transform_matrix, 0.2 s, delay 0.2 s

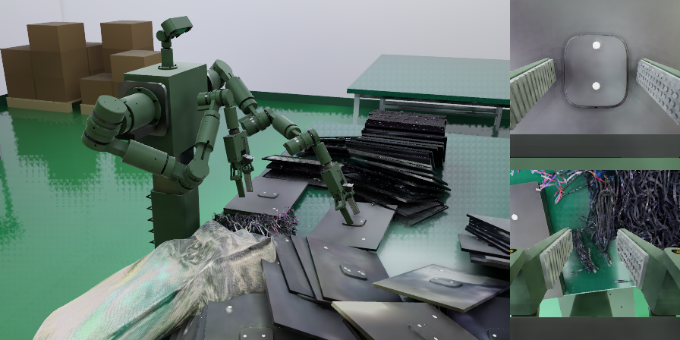R 316 -48 153, 20 -3 -98, -14 -99 0, 47. L 688 96 40, 49 -2 -87, -8 -100 -3, 82. Camera 944 -1676 871, -32 88 -34, 94 34 0
right matrix: 0.970 -0.141 0.199 0.316 -0.138 -0.990 -0.031 -0.048 0.202 0.002 -0.979 0.153; gripper: 0.047
left matrix: 0.869 -0.081 0.487 0.688 -0.083 -0.996 -0.017 0.096 0.487 -0.025 -0.873 0.040; gripper: 0.082

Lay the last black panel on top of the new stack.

right matrix: 0.969 -0.141 0.201 0.316 -0.138 -0.990 -0.032 -0.048 0.203 0.004 -0.979 0.152; gripper: 0.050
left matrix: 0.870 -0.081 0.487 0.689 -0.083 -0.996 -0.017 0.096 0.486 -0.025 -0.873 0.036; gripper: 0.056
